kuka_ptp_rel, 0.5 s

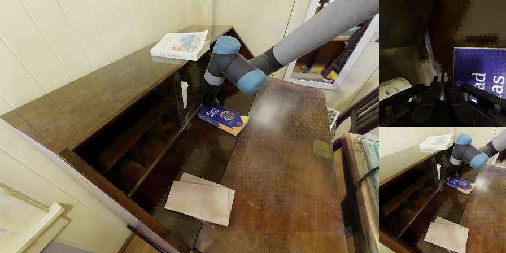R joints -200 -56 102 -157 -87 80, 699 -97 24, 35 -6 -93, -92 16 -36, 1. Camera 423 419 444, 42 -59 -69, -85 -52 -7

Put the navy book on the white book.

PTP_REL {A1 -0.71, A2 -5.59, A3 5.84, A4 5.41, A5 -0.78, A6 -1.06}
GRIP(0.0)
